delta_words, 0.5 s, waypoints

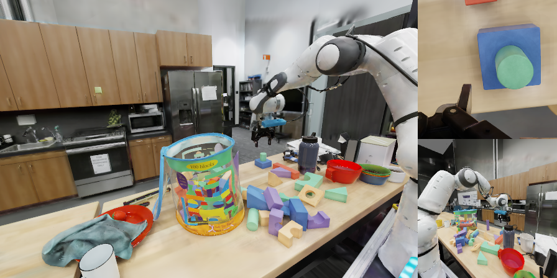R 314 339 988, 1 100 0, -96 0 -30, 88. Camera 469, -2 27 96, 100 6 0

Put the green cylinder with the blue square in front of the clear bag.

R right 3 down 67 away 3
